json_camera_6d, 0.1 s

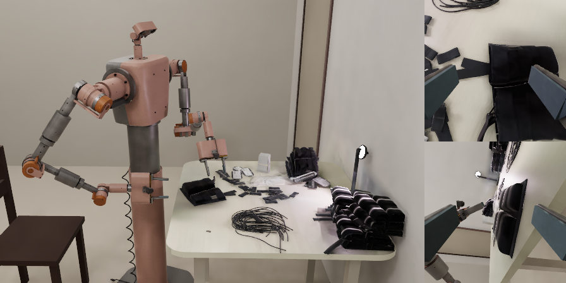R -217 219 1850, 100 1 9, -2 99 14, 78. L 22 150 1933, 19 96 -22, -94 11 -31, 78. Camera 917, 0 -94 -34
{"right": {"position": [-0.217, 0.219, 1.850], "rotation": [0.086, 0.142, -0.986, -0.024, 0.990, 0.140], "gripper": 0.078}, "left": {"position": [0.022, 0.150, 1.933], "rotation": [0.275, -0.271, -0.922, -0.942, 0.113, -0.315], "gripper": 0.078}}

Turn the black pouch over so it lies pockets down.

{"right": {"position": [-0.251, 0.217, 1.876], "rotation": [0.119, 0.285, -0.951, -0.002, 0.958, 0.287], "gripper": 0.078}, "left": {"position": [0.021, 0.150, 1.933], "rotation": [0.276, -0.271, -0.922, -0.942, 0.114, -0.316], "gripper": 0.078}}
